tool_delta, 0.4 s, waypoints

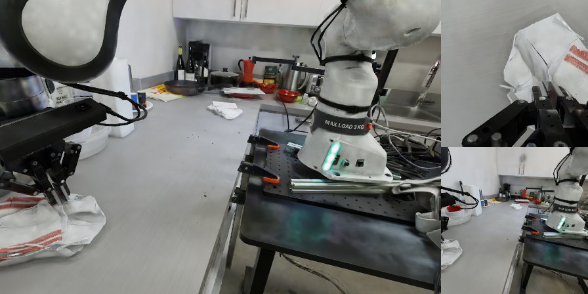R -274 277 305, 7 99 8, -46 10 -88, 9. Camera 373, 3 45 89, 100 -7 0

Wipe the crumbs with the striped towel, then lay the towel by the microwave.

R501499504500498501491
